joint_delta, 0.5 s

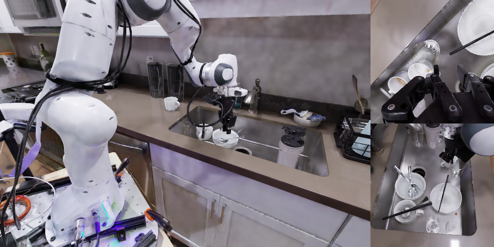R joints 18 25 -15 -113 -7 133 30, 591 4 40, -8 -19 -98, 33 92 -21, 36. Camera -12 -485 486, 51 71 -47, 81 -59 -1

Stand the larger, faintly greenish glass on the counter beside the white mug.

R488543499533506511494500
